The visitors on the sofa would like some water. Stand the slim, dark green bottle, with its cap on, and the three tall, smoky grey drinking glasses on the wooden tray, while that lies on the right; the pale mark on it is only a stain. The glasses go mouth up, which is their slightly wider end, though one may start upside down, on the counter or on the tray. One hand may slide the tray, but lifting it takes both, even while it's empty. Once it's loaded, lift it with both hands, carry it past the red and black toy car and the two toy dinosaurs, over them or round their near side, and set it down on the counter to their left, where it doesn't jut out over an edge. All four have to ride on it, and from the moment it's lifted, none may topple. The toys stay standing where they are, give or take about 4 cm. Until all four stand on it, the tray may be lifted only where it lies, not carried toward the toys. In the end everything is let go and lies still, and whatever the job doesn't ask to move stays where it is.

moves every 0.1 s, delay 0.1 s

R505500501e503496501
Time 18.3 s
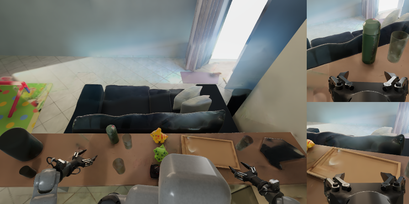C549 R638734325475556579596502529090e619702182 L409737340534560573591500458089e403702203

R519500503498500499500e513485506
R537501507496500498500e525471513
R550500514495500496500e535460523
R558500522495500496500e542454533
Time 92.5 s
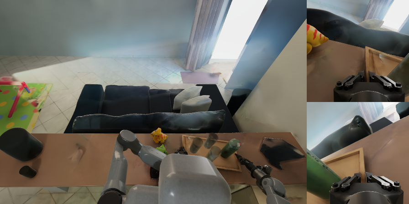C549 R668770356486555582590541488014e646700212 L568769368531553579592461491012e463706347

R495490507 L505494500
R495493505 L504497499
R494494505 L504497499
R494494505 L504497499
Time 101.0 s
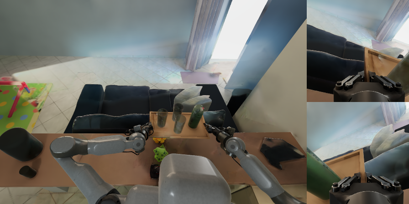C549 R604729396478554581591541498014e658686252 L503728396522552582592460501012e398673317

R479493508 L489497503
R479493508502498500490 L489497503
R480492508502498500490 L490497503501500499490
R480492507 L490497503
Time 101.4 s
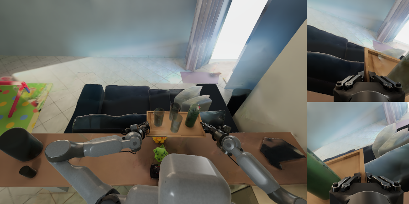C549 R598729398477554581591541498014e658688257 L497728398522552582592460502012e394674313

R481493507 L491496503
R480493507502498501490 L490496503
R480493507502498501490 L490496503
R480493506 L490497502
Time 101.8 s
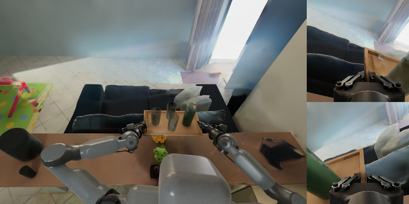C549 R592729400476554581591541499014e658689262 L492728399521552583592460502012e391675308

R480494506 L490497502500500499490
R480494506 L490497502
R479493506501498501490 L489497502
R480493506 L490498502
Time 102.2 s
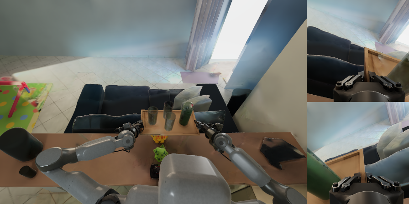C549 R587729402476554581591541500014e657691267 L486728400521552583591460503012e388676303

R480493505 L490497501
R480493504502498500490 L490497500501500500490
R480493504502498500490 L490497499
R480494503 L490498498
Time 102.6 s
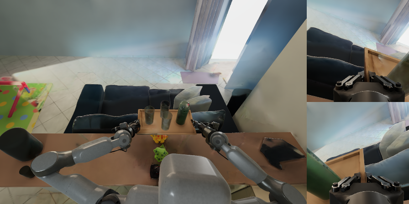C549 R580729403475554580591541501014e656692273 L480728401520552583592460503012e385677297

R479494503 L489498498
R479495503 L489498498
R481494503502498500490 L492498498500500499490
R482494501 L492498496
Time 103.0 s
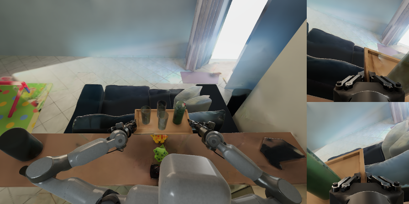C549 R574729404475554580591541501014e655693277 L474728401519552583592460504012e383679292

R481494499 L491498495
R480495498 L491498494
R481495498501498501490 L491498493
R481494498 L491498493
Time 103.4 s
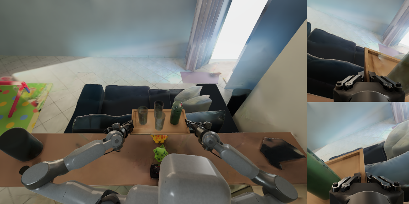C549 R569729403474554580591541502014e654694281 L468728399519552583592460504012e381681286

R481494498 L491498493
R482494499 L493498494500500499490
R483495498 L493499493
R482494497502498500490 L493498492
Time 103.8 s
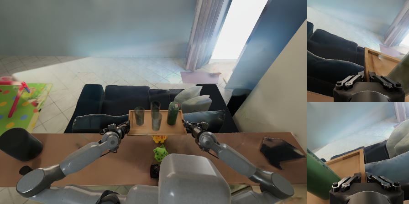C549 R563729402473554580591541502014e652695284 L463728398518552584591460505012e379683279

R482494496 L492498491
R482494496 L492498491
R482494496 L492498492
R482494497 L493498492500500499490
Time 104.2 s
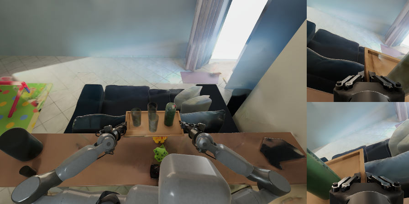C549 R558729400473554580591541503014e651696287 L458728395518552583591460505012e378685273

R483493498 L494497492
R483494497501498500490 L493497492
R482493496 L493497492
R483494496 L493497492
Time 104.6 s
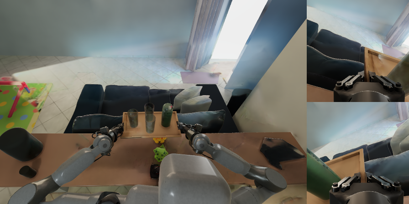C549 R552729398472555579591541504014e649696291 L452728392517552583591460506012e378687265

R482494496 L493497492
R483494496 L493498491500500499490
R483494497502498500490e495497510 L494497491
R484494497502498500490 L495497492
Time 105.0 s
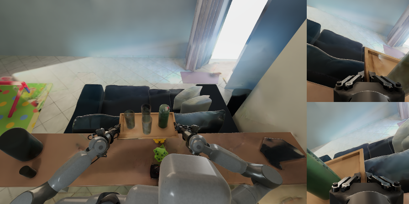C549 R548729396472555579591541504014e647697294 L447728390516552584591460507012e378689259

R484494497 L494497492
R483494496 L493497492
R482494496 L493498492
R483494496503498500490 L494497492
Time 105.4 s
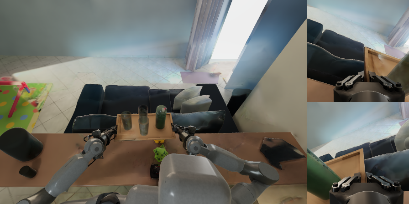C549 R543729394471555579591541504014e645697298 L442728387516552584592460507012e378692253

R483494496502498500490 L493498492501500499490
R483495496 L493498492
R483495496 L494498492
R483495496 L494498492
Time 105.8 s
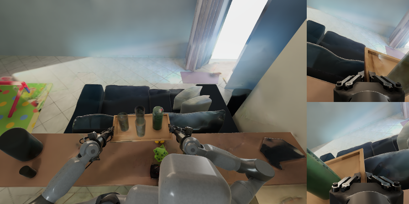C549 R537729392471555578591541505014e642697303 L436728384515552584592461508012e380694246

R483494496 L494498492
R483494496 L494499492
R483494497502498501490 L494499492500500498490
R483495497502498501490 L494499492e503496487
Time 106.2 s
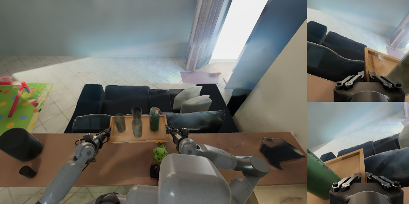C549 R532729390470555578591541506014e639698306 L431727382515552584592461508012e381695240

R483495496 L494499492e503494487
R483495496 L494500492
R483495496e490494513 L494500492
R483494496e490492513 L494499492
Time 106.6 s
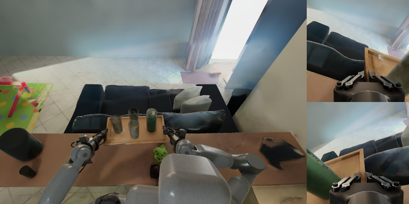C549 R526729387470555578591542506014e636698311 L426727379514552584592461509012e383694234

R483493497503498500490 L494499492
R483494497502498500490 L494500492e504491488
R483495496 L494500492499500498490e503488488
R483494496 L493499492
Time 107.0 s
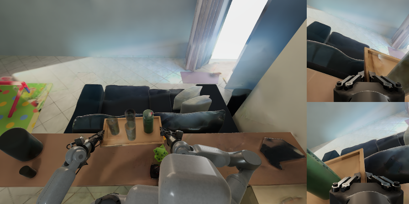C549 R521729385469555578591542507014e633697314 L421727376514552584592461509012e384694230

R483494497e488490512 L494499492
R483494497503498500490e488488512 L494499493
R483493497503498500490 L494500493e504487489
R483493497 L494500492e504483489
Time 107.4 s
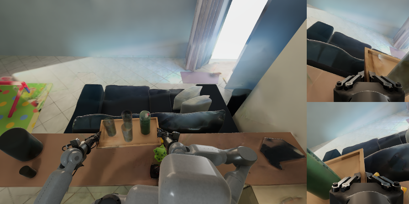C549 R516729383469554578591541508014e628694319 L415727373513552584591461510012e386692225

R482494497 L493500492
R482494497e486487512 L494500492500500498490
R482494497e486483512 L494500492
R484492499503498500490 L495499493e504483491
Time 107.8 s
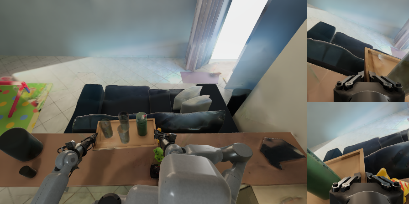C549 R510730380468555578591541508014e623692323 L410728370512552584591461511012e388688221

R484493498 L495500493e504480492
R483495498 L494501492500500498490
R482495498e484484511 L494501492
R483495498e484480510 L494501493
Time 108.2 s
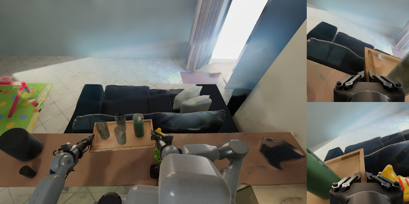C549 R506730378468555577591541509014e619690327 L406728368512552584591461511012e389684218

R483493498502498500490 L494502492
R483494498 L494502492e505492492
R483494498 L495502492500500498490e505491493
R484496498503499501490e484482508 L495503492
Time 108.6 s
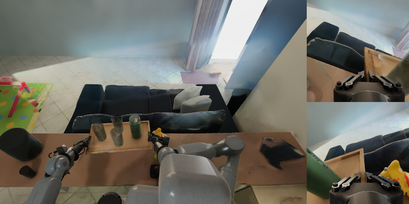C549 R500731376467555577591541509014e613685330 L400729364512552584591461512012e392682215

R484498499503499501490e485480507 L496504492
R485498499503498500490 L497506492500500497490
R485499499503498501490 L497506492
R485499498503499501490 L497506492501500498490
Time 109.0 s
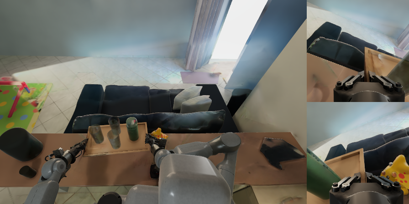C549 R497733374467555577591541510014e608681333 L396731361511552584591461512012e393681212

R485500497e484492506 L496507492
R485500498e485491506 L497506492500499497490
R487500500503498501490 L499507492
R489502500503498501490 L501509493
